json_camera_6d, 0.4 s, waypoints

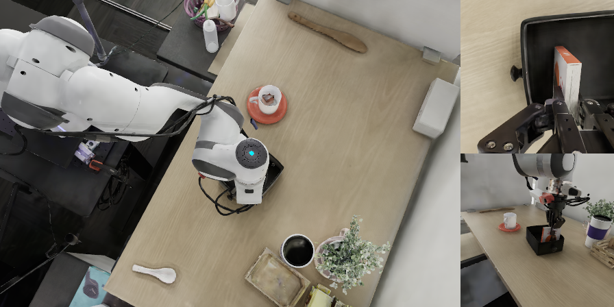R 51 89 1221, 1 26 97, 73 -67 17, 14. Camera 1292, -1 -26 -97
{"arm": {"position": [0.051, 0.089, 1.221], "rotation": [-0.688, -0.699, 0.197, 0.726, -0.667, 0.170], "gripper": 0.014}}

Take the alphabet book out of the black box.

{"arm": {"position": [0.052, 0.066, 1.150], "rotation": [-0.735, -0.654, 0.179, 0.678, -0.712, 0.184], "gripper": 0.000}}
